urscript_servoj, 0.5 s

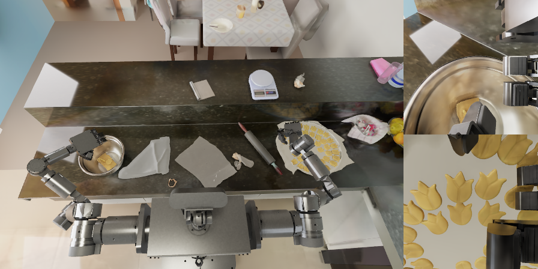R joints -71 50 -119 86 165 44 40, 562 -614 38, -27 -16 -95, -69 72 8, 60, tips -59 -58 142, -75 -127 142, -50 -143 139, -6 -90 63. L joints -99 -50 -144 86 -95 -106 -87, 459 565 195, 9 36 -93, 92 -39 -6, 23, tips -57 92 119, -57 117 115, -35 143 124, -11 105 33. Camera -102 6 1257, 50 -3 -86, -4 -100 2
servoj([-1.2418, 0.8723, -2.0810, 1.5016, 2.8861, 0.7607, 0.7055]) # right
rq_move(133) # right
set_thumb([-0.059, -0.058, 0.142]) # right
set_index([-0.075, -0.127, 0.142]) # right
set_middle([-0.050, -0.143, 0.139]) # right
set_ring([-0.006, -0.090, 0.063]) # right
servoj([-1.7243, -0.8778, -2.5219, 1.4985, -1.6577, -1.8421, -1.5101]) # left
rq_move(210) # left
set_thumb([-0.057, 0.092, 0.119]) # left
set_index([-0.057, 0.117, 0.115]) # left
set_middle([-0.035, 0.143, 0.124]) # left
set_ring([-0.011, 0.105, 0.033]) # left

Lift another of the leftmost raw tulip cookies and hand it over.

servoj([-1.2139, 0.9862, -2.0818, 1.5303, 2.7626, 0.9900, 0.7357]) # right
rq_move(130) # right
set_index([-0.075, -0.126, 0.141]) # right
servoj([-1.7174, -0.8848, -2.5213, 1.5006, -1.6569, -1.8392, -1.5043]) # left
rq_move(206) # left
set_thumb([-0.057, 0.092, 0.118]) # left
set_ring([-0.011, 0.105, 0.032]) # left
